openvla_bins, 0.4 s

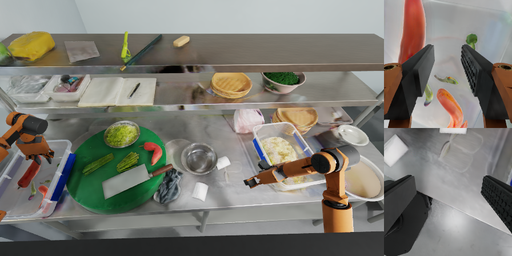R 245 201 732, -21 36 91, 87 -35 34, 72. L -698 158 865, -31 58 76, 92 -4 40, 32. Base. Camera 853, 2 -66 -75

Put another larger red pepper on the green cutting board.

128 128 128 128 128 128 254 113 127 108 94 126 188 118 128 128 128
